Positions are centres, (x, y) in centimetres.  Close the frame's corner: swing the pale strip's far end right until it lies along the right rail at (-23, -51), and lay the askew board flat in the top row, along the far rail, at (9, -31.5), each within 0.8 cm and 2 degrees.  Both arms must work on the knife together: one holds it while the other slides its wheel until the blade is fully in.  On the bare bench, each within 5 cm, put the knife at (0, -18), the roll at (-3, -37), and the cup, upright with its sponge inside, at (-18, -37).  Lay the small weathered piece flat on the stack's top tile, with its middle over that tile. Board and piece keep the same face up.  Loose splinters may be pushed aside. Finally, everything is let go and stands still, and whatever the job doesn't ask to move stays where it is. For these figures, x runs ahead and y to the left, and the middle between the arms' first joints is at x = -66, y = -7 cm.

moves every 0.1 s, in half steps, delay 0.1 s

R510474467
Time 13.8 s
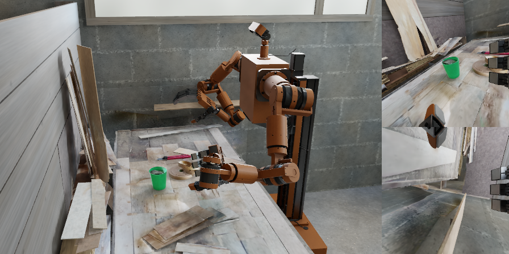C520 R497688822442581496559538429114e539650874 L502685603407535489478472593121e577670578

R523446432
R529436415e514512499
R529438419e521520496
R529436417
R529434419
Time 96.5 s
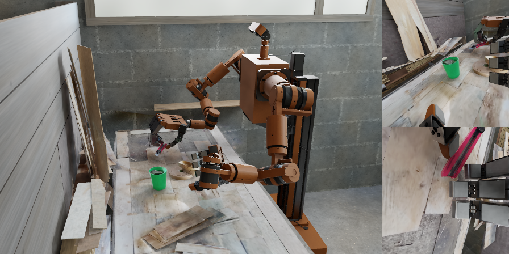C520 R460698716487599492589508455017e517653821 L502685603407535489478472593121e577670578

R408524533506476503500e474458541
R411528547508478499500e476456542
R418530558511482495500e478458538
R423528566511486491500e482462536
R428526575511492491500e487464533
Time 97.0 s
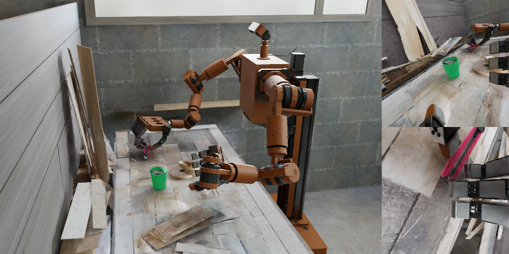C520 R438705726490599494596509474017e511643831 L502685603407535489478472593121e577670578

R440522570511496491500e489470527
R458514554509498493500e494478519
R476508534505498494500e497486514
R490502515e497494506
R498500504
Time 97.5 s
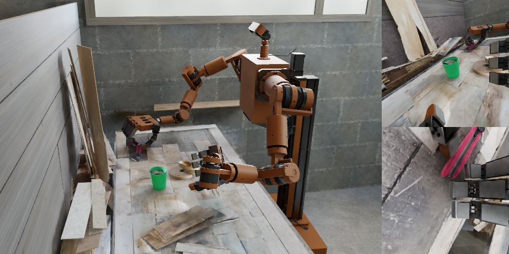C520 R426709740497600501597504478017e508637836 L502685603407535489478472593121e577670578

hold
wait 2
R500506500e502506496
R498518500e503512490
R500520500e503514488
R502512498e503508494
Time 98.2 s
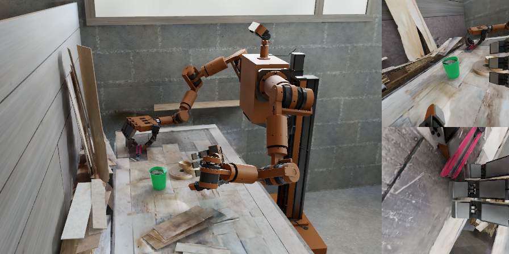C520 R425711741497600501597503478017e509637836 L502685603407535489478472593121e577670578

hold
hold
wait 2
L481474528500500500493
L462446558500500500493
L453434567e460480500
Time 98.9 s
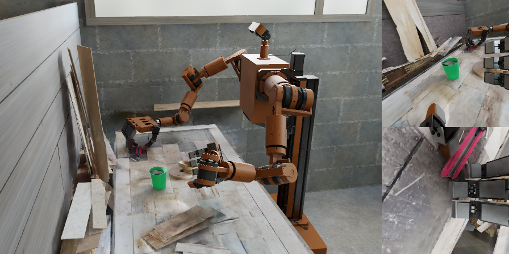C520 R426711740496600501597504478017e509638836 L499682607408536488477472593114e574670580

L452434569e463472492
L456438570
L455436568
L474460539
L493488511e497492492
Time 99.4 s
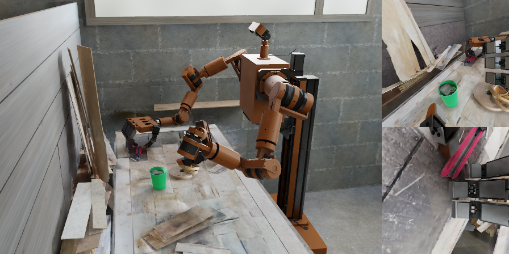C520 R426711740496600501597504478017e509638836 L488666624407535489478471593115e562665583

Le505496486
hold
hold
hold
L496500502e500500500
L489502509503494494500e498500502
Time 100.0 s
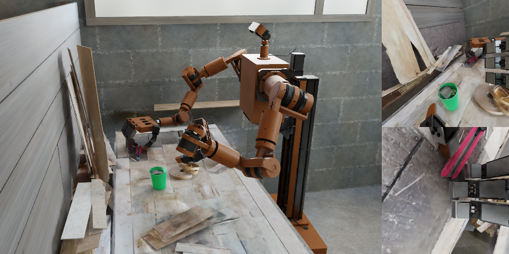C520 R426711740496600501597504478017e509638836 L487665625407535489478471593115e561664582

L480506518507488489500e495502508
L469510527510484485500e493502511
L462514536512480481500e490502515
L455516544514476477500e488502517
L450520551515474471500e486500521
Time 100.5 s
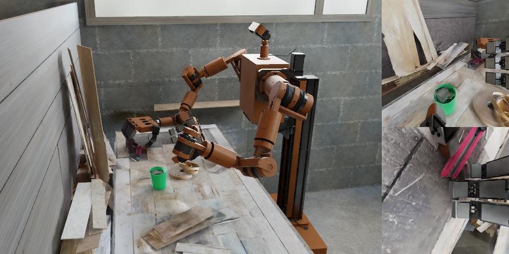C520 R426711740496600501597504478017e509638836 L480668632415548480461468587115e559664585

L448526559518472466500e482498522
L449528565518470464500e483500524
L449532569516466463500e483500526
L450536571514466461500e483498526
L452538573514466459500e481496526
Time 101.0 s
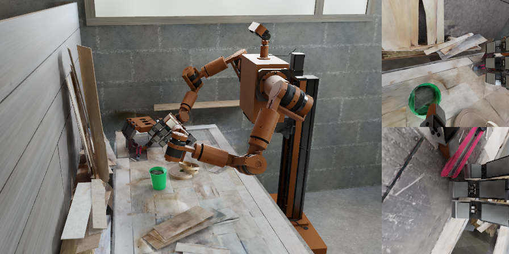C520 R426711740496600501597504478017e509638836 L467676649444577469429475566115e555664591

L456540574514466459500e481496528
L460544574514466459500e481496528
L462546572512466463500e483494526
L467544569510466467500e483494524
L469542565509468469500e483492524
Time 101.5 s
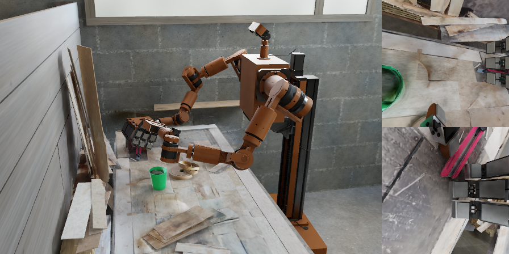C520 R426711740496600501597504478017e509638836 L457688668488594469407500537115e550662598

L470540557509468471500e483490524
L475538550507470475500e486492521
L475532544504474480500e486492519
L478528536504478484500e488492517
L481524530503480488500e491494513
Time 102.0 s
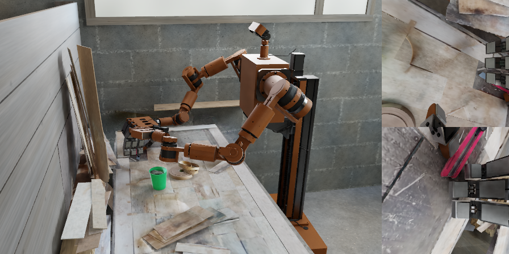C520 R426711740496600501597504478017e509638836 L450698682519596477403522512115e546660604

L486518523503484492500e493494509
L488512515503488494500e495496508
L493508507500492496500e497498506
L496504502e498498502
hold
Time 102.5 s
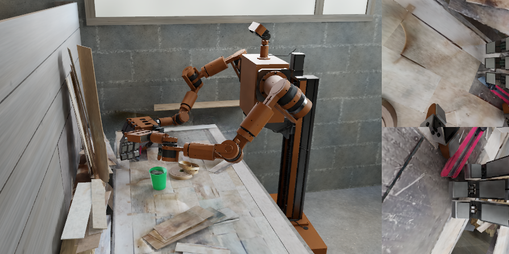C520 R426711740496600501597504478017e509638836 L447701687527594482404528501115e545659606

hold
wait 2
L498504500e499502506
L494514501e501504514
L494516503e498504516
L500508504e499502508
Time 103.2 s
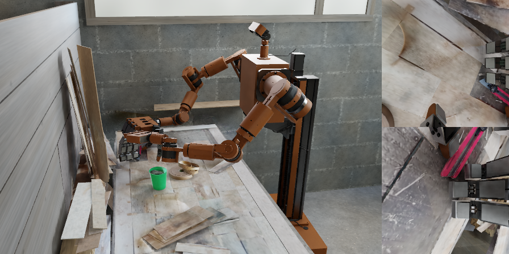C520 R426711740496600501597504478017e509638836 L446703687527594481404527500114e544660608

hold
hold
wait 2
L500502500
L500504500
L500504500
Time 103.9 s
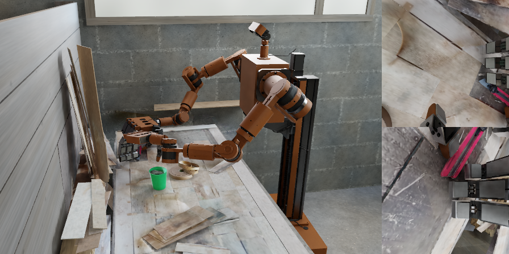C520 R426711740496600501597504478017e509638836 L445703687527595482404528500114e544660609

L500506500
hold
L500500500
hold
hold
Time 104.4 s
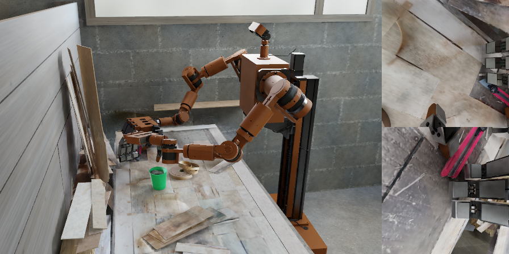C520 R426711740496600501597504478017e509638836 L445704687527595482404527500114e544660609

hold
L499492510
L498486520
L497490524
L497496524
L497500526
L497500526
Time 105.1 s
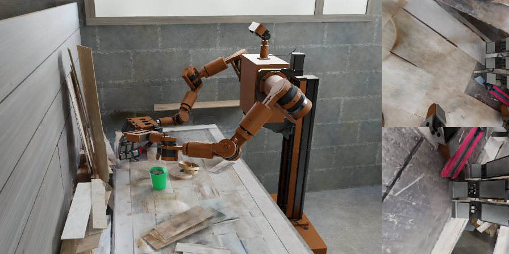C520 R426711740496600501597504478017e509638836 L445703691527595481404527500114e543659612

L497498528
L497498528
L499498528
L501498530
L501498528
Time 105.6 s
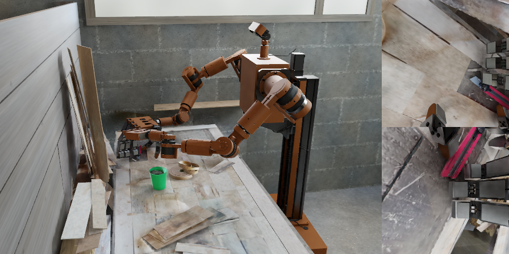C520 R425711741496600501597504478017e509638836 L442703697526595480403526499114e541658617

L503498530
L503498530
L505498533
L504498535
L503498532
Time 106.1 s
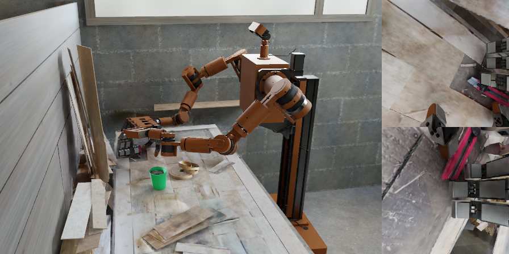C520 R425711741496600501597504477017e509638836 L442703704526595480403526499114e540657621

L503474506502500498481
L504454482502500498482
L503446470500500502486
L499446468498500502480
L498470480
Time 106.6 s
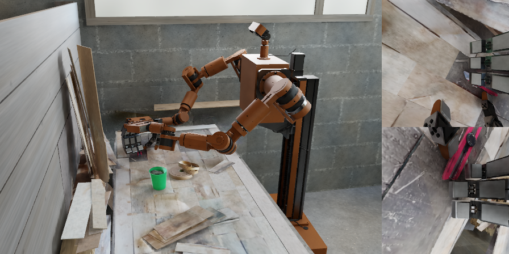C520 R425711741496600501597504477017e509638836 L444694704528594483404529500077e538654617

L499492494
hold
hold
hold
hold
R500494500500500500520
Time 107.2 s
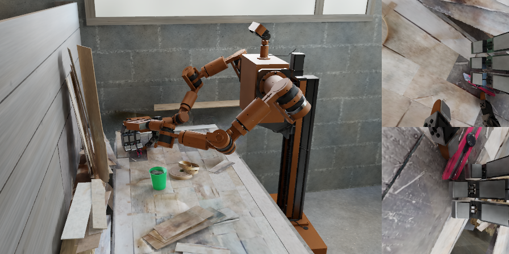C520 R425711741496600501597504477017e509638836 L444691702527594482404528501078e537653614

R500490500500500500520
R500470500500500500517
R500448500500500500511
R500456500498500500524
R496470502500500500521
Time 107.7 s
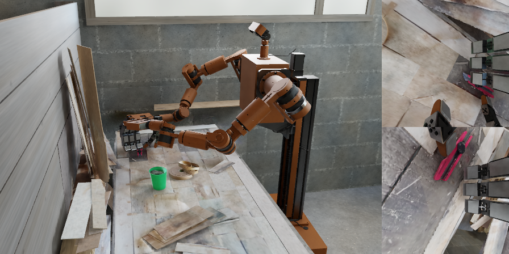C520 R426705739496600501598504479057e508634838 L444691702527594482404528501078e537653614

R500480500500500500527
R500480500500500500521
R498478500500500500529
R498478500498500500521
R500488502500500500506
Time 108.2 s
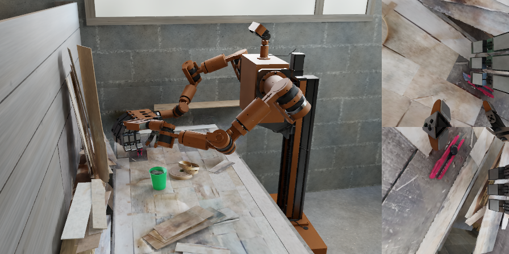C520 R426699739496600501598504479111e507631841 L444691702527594482404528501078e537653614

R498496502
hold
hold
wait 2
L507478487500500500519
L515456471500500500519
